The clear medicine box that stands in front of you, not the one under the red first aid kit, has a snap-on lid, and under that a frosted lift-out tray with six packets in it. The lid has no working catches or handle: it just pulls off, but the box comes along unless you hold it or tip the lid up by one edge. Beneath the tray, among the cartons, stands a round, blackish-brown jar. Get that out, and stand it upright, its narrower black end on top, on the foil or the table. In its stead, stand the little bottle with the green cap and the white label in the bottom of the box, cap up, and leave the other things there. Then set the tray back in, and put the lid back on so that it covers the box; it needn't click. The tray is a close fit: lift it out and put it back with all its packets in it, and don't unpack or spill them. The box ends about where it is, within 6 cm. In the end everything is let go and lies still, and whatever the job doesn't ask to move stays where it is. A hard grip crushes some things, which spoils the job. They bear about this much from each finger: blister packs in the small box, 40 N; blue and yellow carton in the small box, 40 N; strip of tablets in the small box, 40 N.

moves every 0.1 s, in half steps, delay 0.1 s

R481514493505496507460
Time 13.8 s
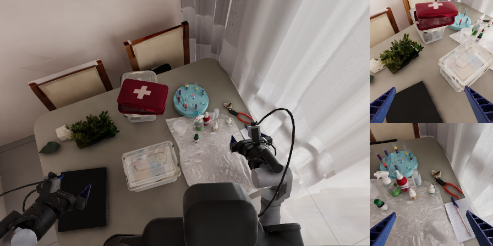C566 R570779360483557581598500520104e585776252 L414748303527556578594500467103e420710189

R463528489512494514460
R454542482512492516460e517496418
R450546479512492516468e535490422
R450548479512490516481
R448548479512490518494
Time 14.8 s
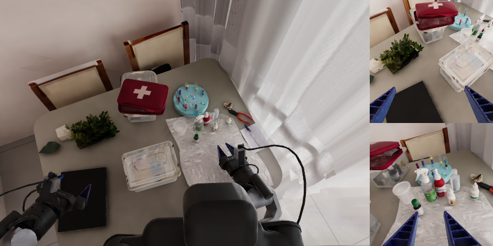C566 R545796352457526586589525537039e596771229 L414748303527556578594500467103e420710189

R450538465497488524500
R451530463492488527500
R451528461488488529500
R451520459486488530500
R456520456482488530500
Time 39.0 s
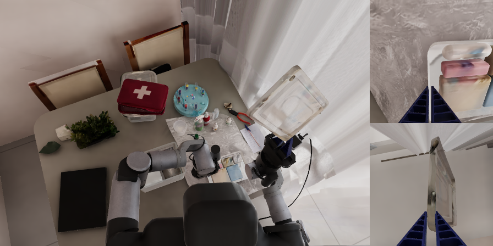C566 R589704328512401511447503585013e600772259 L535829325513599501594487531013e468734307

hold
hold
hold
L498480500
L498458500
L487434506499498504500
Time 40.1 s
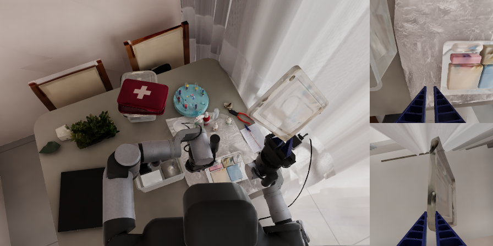C566 R589704328512401511447503585013e600772259 L524806328502600499594498534026e462721310

L483464508499500504520
L495488503
hold
hold
hold
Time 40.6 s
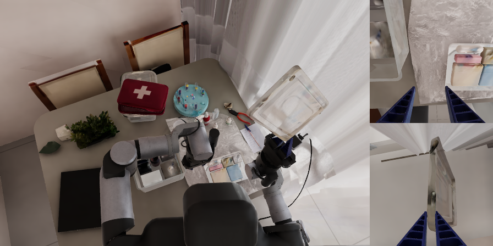C566 R589704328512401511447503585013e600772259 L521801329501600499594500534046e458717310

hold
L491500507e492502499
L459502523498500498500e464508495
L415506543499498496500e431514487
L376512554e406518477
L350516550e398518466
L337516538e397516458
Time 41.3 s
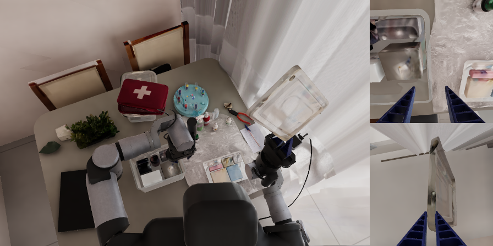C566 R589704328512401511447503585013e600772259 L497803339503600498594498533046e443719306

L339514526502496502500e408510453
L365510512501496504500e427504458
L417504503e459502474
L470502500e487502490
L496500501
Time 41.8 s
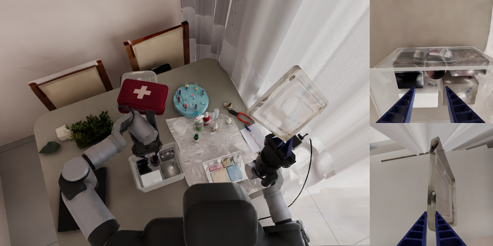C566 R589704328512401511447503585013e600772259 L469805342501600499594500535046e427721298

hold
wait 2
L504508501
L508518501
L510524499
L508524499
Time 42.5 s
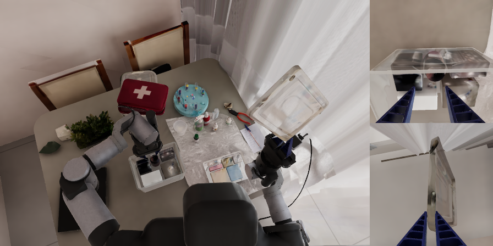C566 R589704328512401511447503585013e600772259 L470808343501600499594499534046e428723298

L508524501
L508524501
L506524499
L504524499
L500526498
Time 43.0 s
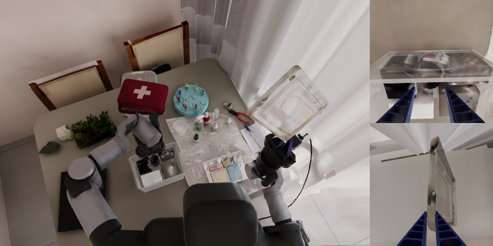C566 R589704328512401511447503585013e600772259 L472813343501600499594499535046e430726299

L498526498
L498526498
L500526498
L500518498500500502474
L498508498500500502474
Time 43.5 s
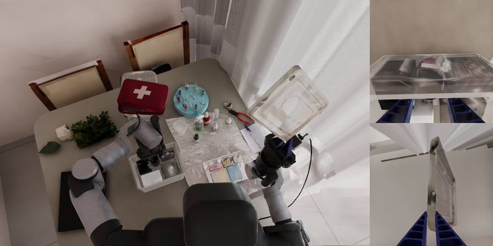C566 R589704328512401511447503585013e600772259 L473819343501600499594500534036e431728299

L498502500500500500486
L498502500500500500486
L498502500500500500486
L498478498
L499454496
L504422499
L506406499
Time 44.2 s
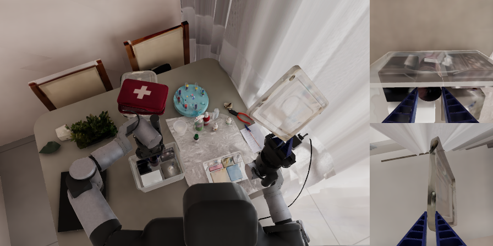C566 R589704328512401511447503585013e600772259 L472810342500600498594500535035e430724299

L506398501
L504396499
L532408504502512500490
L559422510502522500490
L581434511500530498490
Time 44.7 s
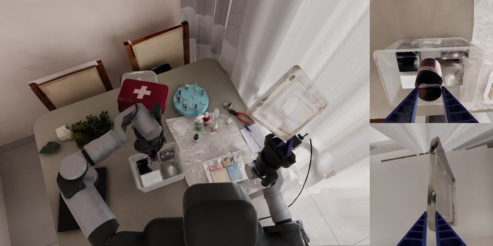C566 R589704328512401511447503585013e600772259 L478787342500600498596501527035e432713301

L585440514500530500490
L587444512500530500490e574458532
L587444514502532498490e575450526
L573450516502528500490
L567456511500524500490
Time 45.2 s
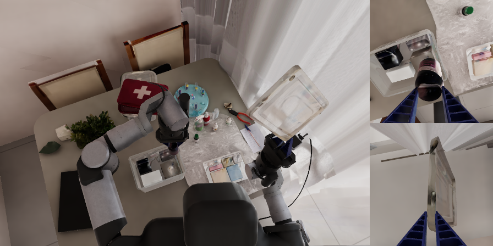C566 R589704328512401511447503585013e600772259 L500773345500600499600500498035e447705309

L535474507500512500490
L512490502e510486501
hold
hold
hold
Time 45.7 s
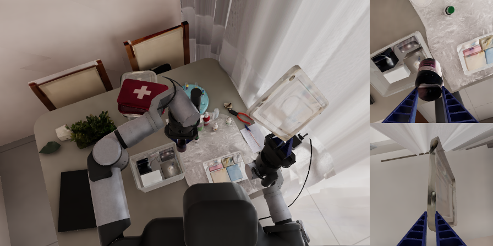C566 R589704328512401511447503585013e600772259 L505770345500600498600500494035e456704310

hold
L509526505e512512504
L534594517498498498490e539550507
L554674517e570594508
L556712506e585614496
L544696490499500504490e579604485
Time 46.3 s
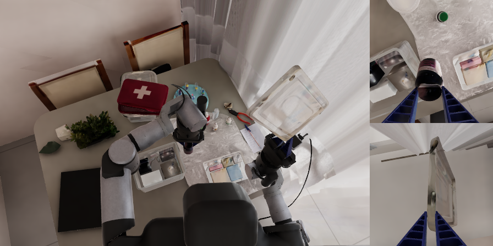C566 R589704328512401511447503585013e600772259 L516800349502600499600498493035e464715311

L524630485e553570483
L507552491e521528491
L500510502
hold
hold
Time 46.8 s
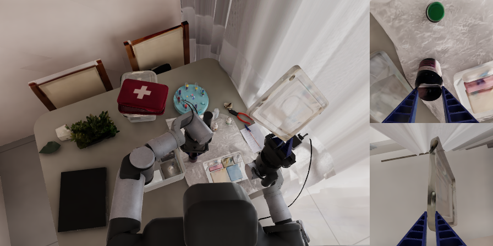C566 R589704328512401511447503585013e600772259 L518816347500600499600500494035e473727308

hold
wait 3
L500506500
L500512498
L498516498
L498518500
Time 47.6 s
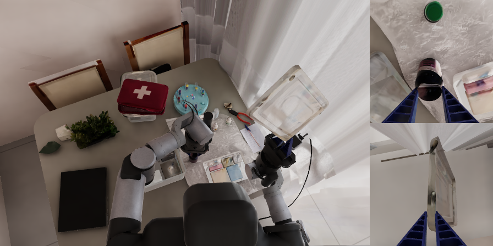C566 R589704328512401511447503585013e600772259 L519818347500600499600500493035e474727308

L498512500500500500514
L498504500500500500514
L498500500500500500510
hold
hold
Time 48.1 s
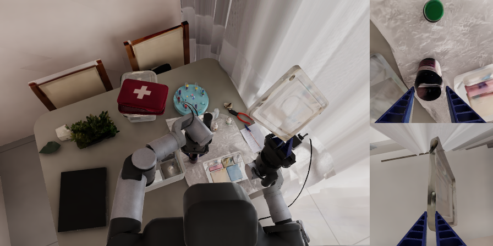C566 R589704328512401511447503585013e600772259 L519819347500600499600500493048e474728308

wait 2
L500486500
L500472500
L503462510502502500488
L504462519506506499488
L504476513504504499494
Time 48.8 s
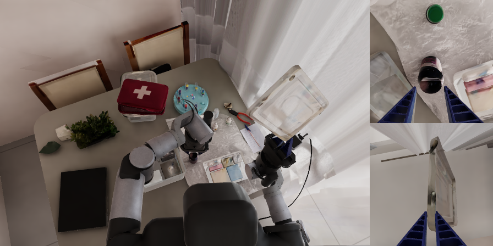C566 R589704328512401511447503585013e600772259 L518813349500600501600500492037e473726309

L503492505
hold
hold
hold
hold
hold
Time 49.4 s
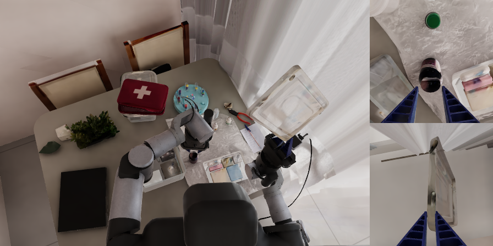C566 R589704328512401511447503585013e600772259 L519812350500600501600500491037e472725309

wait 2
L502506527510508497500e494504499
L509516584536528491500e484512498
L514518619550542489500e476516497
L510510592539536493500e482514498
L503504537516514498500e490508499
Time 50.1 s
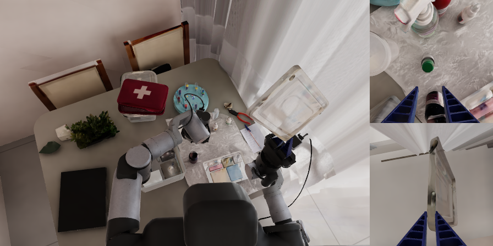C566 R589704328512401511447503585013e600772259 L522814369510595528594500467037e470726309

L497502506
hold
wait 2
L499512504
L501524508
L503522506
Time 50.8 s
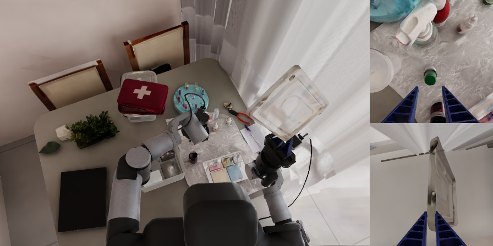C566 R589704328512401511447503585013e600772259 L522816371510595529594500466037e471728308

L501522506
L501526508
L501530508
L499520506
L500508502500500500473
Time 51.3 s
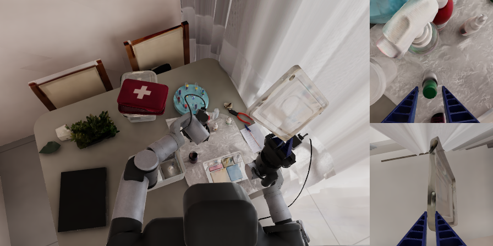C566 R589704328512401511447503585013e600772259 L522822372510595529594500466037e476731307

L500502502500500498473
L502502500500500498485
L500502500500500500490
L500500500500500500490
L500500500500500500490
L500474500
L500448500
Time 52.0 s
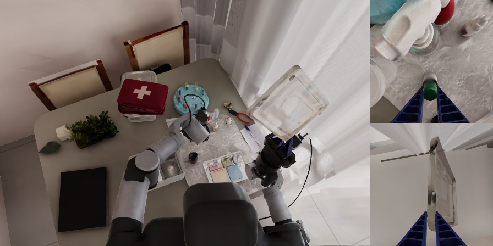C566 R589704328512401511447503585013e600772259 L522821372510595529594500466020e474729307

L496416499
L493398493502498500490
L466406479502488500490
L445422460500482498490
L428436452500480500490
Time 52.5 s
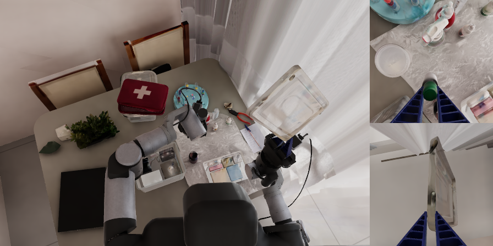C566 R589704328512401511447503585013e600772259 L514799368507595530597500476020e459719309

L428438450502478500490
L426440452502478500490
L426440452502478500490
L426440450500478500490
L426440452500478500490
